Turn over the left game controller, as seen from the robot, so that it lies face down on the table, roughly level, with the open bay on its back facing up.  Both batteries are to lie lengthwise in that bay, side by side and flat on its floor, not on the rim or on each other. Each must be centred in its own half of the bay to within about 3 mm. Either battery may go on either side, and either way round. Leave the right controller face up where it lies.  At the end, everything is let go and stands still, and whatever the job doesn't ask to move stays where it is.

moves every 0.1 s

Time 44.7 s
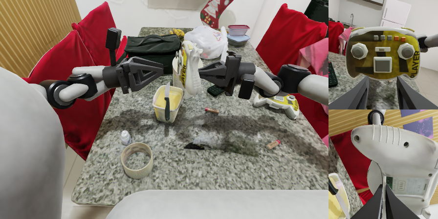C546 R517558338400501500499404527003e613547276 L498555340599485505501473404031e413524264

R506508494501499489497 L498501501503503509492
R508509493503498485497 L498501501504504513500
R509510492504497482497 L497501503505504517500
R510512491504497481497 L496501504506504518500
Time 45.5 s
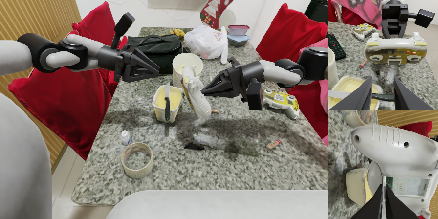C546 R524570332412547496453414519003e616532271 L495559341595530494499485401027e415516264

R512514492504497480497 L498501503506506518500
R512514492504498480497 L499501503505505518500
R512514492504498480497 L498500503505505518500
R512513492504497480497 L498500502505506518500e503495506
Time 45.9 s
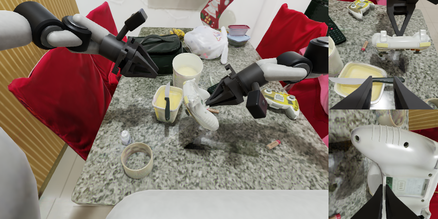C546 R528576328428569495431429514003e616527269 L494560343584554491495491401027e417512266

R512514493504497480497 L498500503505506517500e503496507
R512514492504497480497 L500502501505506517500
R512513492504497480497 L499506499504506518500
R513513493504498480497 L499502500504506518500
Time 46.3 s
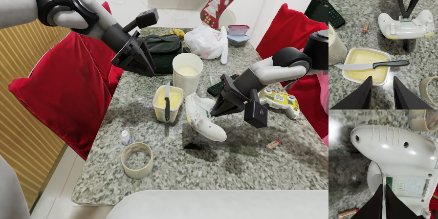C546 R532583324449586495414450508003e615523268 L492561344567574490490496401027e419510268

R513513493504498480497 L500500501505506518500
R513513493504497480497 L500502501505506518500
R512514494504497481497 L500502501505506518500
R510516496504497482497 L500502501504506518500
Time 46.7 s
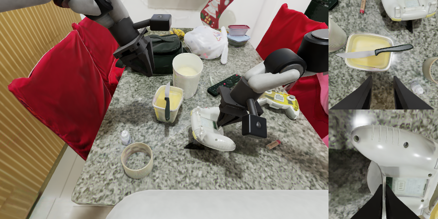C546 R538589321474597498404474504003e615522268 L490563346546589492484499401027e423507271

R505520497503497485497 L500501500504506518500
R503522499503498488497 L500501501505506518500
R501519500502499493497 L499501501505506518500
R500516499501499496497 L500501501504506518500
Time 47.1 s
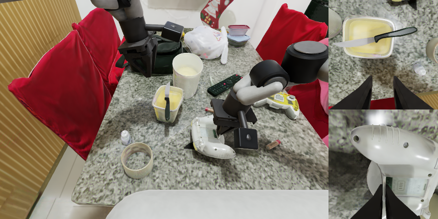C546 R539597320487599500401487501003e614525271 L489564346521598495477500403027e427504275

R501511501e497499504 L500501501504506517500
R501508501e497496502 L500500502504505515500
R501502505 L499499501503503511500
R502500506 L500499500502503508500
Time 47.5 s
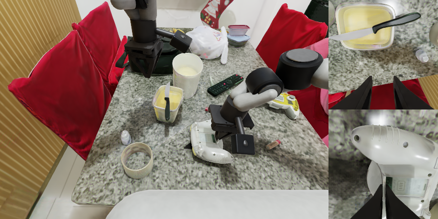C546 R538600319488599499401488501003e613526272 L488565347503600499471500404027e432501277

R501500504 L500499500501502504500
R502500504
R502500504501500500514
R502500504501500500512
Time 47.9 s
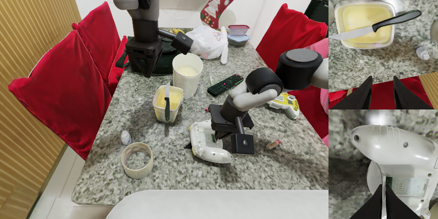C546 R538600319488599499401488501009e613526272 L488565347501600500470500405027e432501277

R502500503501500499510
hold
hold
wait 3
R501494500
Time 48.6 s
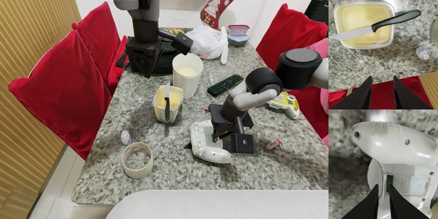C546 R538600320488599500401488501014e613525272 L488565347500600500470500405027e432501277

R502489500
R502484499500500500514
R502484500500500500514
R501485500500500500508 Le504493498
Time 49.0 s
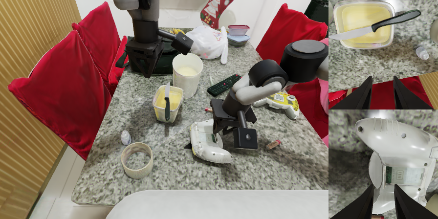C546 R539596320488599501401488501026e613523271 L488565347500600499470499405027e433500277

R501488498e497486497 Le505492498
R501492498e497487497 L501497502
R500492499 L501498501
R499491500 L501499501
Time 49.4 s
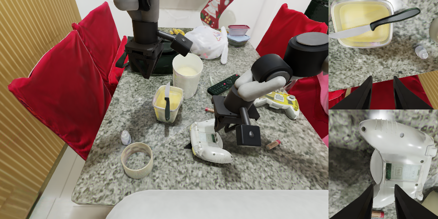C546 R539593320489599501401489500027e612519270 L488565347499600499470499405027e433499277

R499491499
R500491499
R501493499
R501495499
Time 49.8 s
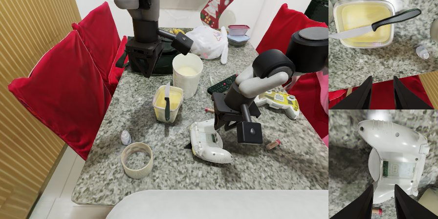C546 R539591320488599501401488500027e612518270 L488565347500600500470500405027e434499277

R501497499 Le503495498
R501498499 Le503495498
R501498499
R501498499
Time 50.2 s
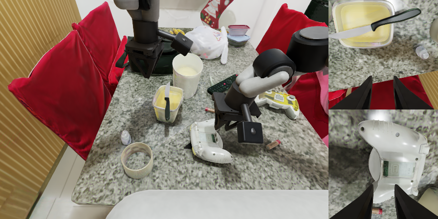C546 R539590320488599501401488500027e612518270 L488565347500600500470500405027e434498277

hold
hold
hold
R505497500500503500500 L506502501
R509495499499505500500 L512505502
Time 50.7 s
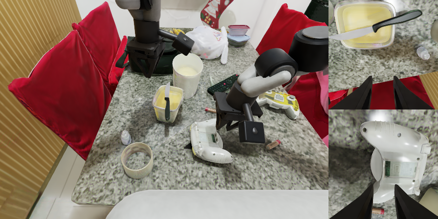C546 R540590320488599500401488502027e612517268 L490565348500600500469500405027e435498278

R517492499499509499500 L523511502
R521489498500512499500 L530515503
R519491499500510499500 L527515502
R519492498499510499500 L528515501
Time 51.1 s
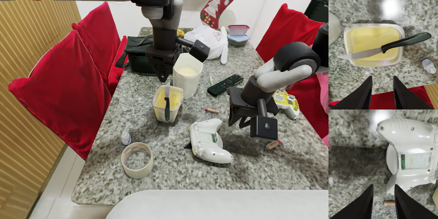C546 R548586319490599501402490515027e613513261 L500570349499600501469501405027e441500285

R521491497499512499500 L529515503
R525489497499513498500 L534518503
R525489497499513498500 L535519503
R525490497499513499500 L535518503
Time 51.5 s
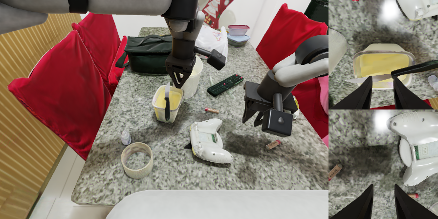C546 R556582318492600501405492532027e613508253 L512577350499600500469500405027e449504293

R525490497499513499500 L535517503
R525490497499513499500 L535517503
R525490497499514498500 L535517504
R526490497499514498500 L535517503
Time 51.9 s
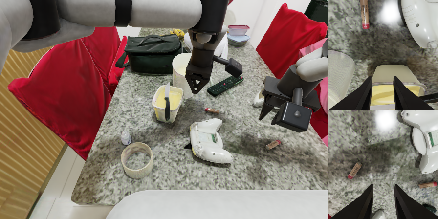C546 R565578317494600501412494547027e613505244 L526584352499600499469499405027e460510300

R526489497499514499500 L534517503
R528489497499514499500 L534518503
R526490498499513498500 L531517503
R529489498499515498500 L526519502
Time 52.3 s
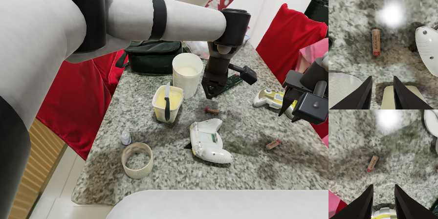C546 R575574316496600500422496562027e611502237 L538590354500600500469499405027e470516305

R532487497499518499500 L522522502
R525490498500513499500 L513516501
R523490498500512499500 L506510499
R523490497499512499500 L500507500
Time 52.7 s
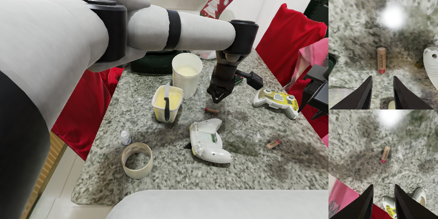C546 R585571315497600500434498575027e610500232 L544595354501600500469500405027e475520306

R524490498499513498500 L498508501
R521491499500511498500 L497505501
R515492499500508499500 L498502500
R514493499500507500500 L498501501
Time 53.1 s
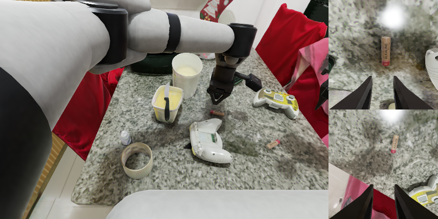C546 R592568314499600499444500583027e609500229 L544596354501600499469500405027e475521306

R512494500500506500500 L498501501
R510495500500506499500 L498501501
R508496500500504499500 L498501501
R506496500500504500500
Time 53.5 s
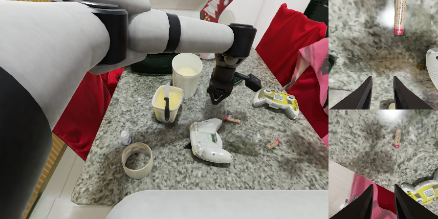C546 R595567314499600499449501586027e608499228 L543597354500600500469500405027e475521306

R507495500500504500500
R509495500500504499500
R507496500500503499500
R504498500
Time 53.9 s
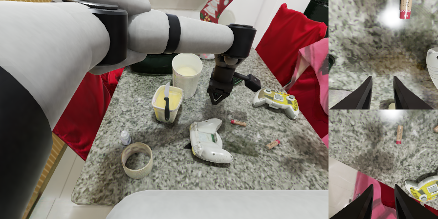C546 R597566314500600498452501588027e608499227 L543597354500600500469500405027e475521306

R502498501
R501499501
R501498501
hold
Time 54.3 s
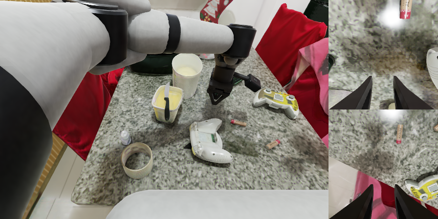C546 R598565314500600498453501588027e608499227 L543597354500600500469500405027e475521306

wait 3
R505499494 L505497496
R510499488 L510496492
R518499479 L522493483
R522501474 L529490478
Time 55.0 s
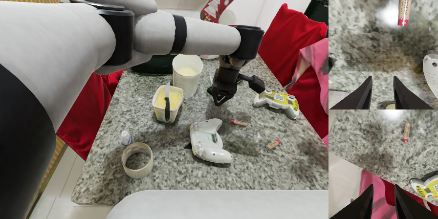C546 R602565309500600498453502588027e606498223 L547597351499600500471500404027e478521306

R518500480 L526491480
R512500487501501500500 L524492482501503500500
R507500491 L522493484
R506501492 L522493483
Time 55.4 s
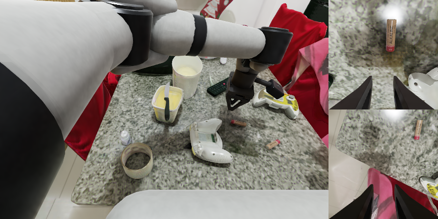C546 R606565304499600499454501589027e604498218 L555595345498600501469501405027e484521306

R507500493 L519494485
R504501496 L511494492
R501501498 L508498494
L508500495
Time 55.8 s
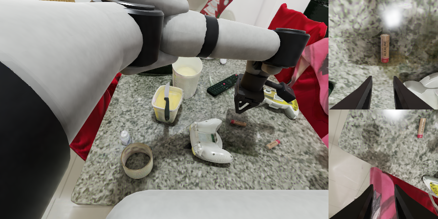C546 R608565302500600499454501589027e603498217 L559594342499600502468501405027e487521306

L509501493
L508501493
Re497494501 L506501494
Re497494501 L504503496
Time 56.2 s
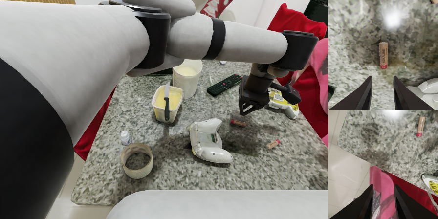C546 R608564303500600500454500589027e603497216 L562595340499600502468502405027e489521305

L503505497
R498502499 L502505498
R499498501 L501503499
R500498501
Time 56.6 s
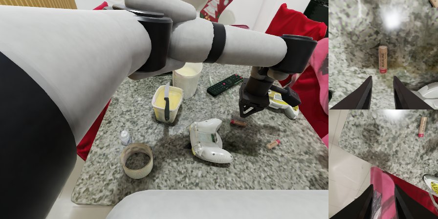C546 R608565302500600499454501589027e603497216 L563597340499600501468501405027e490523306

hold
hold
hold
hold
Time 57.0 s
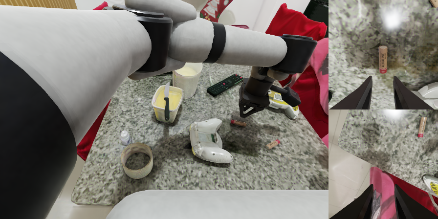C546 R608565302500600499454501589027e603497217 L563597340499600501468501405027e490523306

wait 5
L500502499
L500506499
L501514499
L501518500499500499500
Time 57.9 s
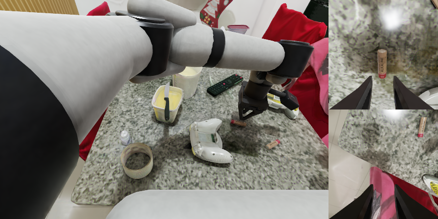C546 R608565302500600499454501589027e603497217 L563601339500600501469501405027e490525306

L501518499
L501515500
L501512500
L501510500
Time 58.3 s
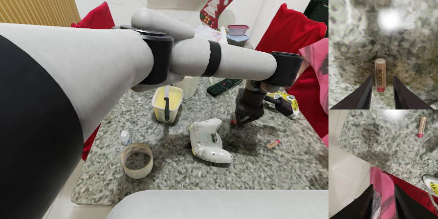C546 R608565302500600499454501589027e603497217 L563607339500600500469500405027e490529307

L501507500
L500505500
hold
hold
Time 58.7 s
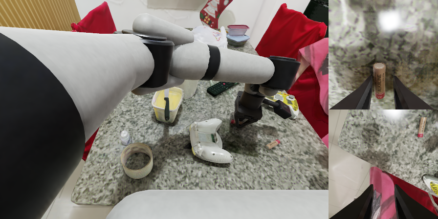C546 R608565302500600499454501589027e603497217 L563609339500600499469500405027e491530307

L500499501500501500494
L500499501501501500494
L500499501500500500488
L500499501500500500488
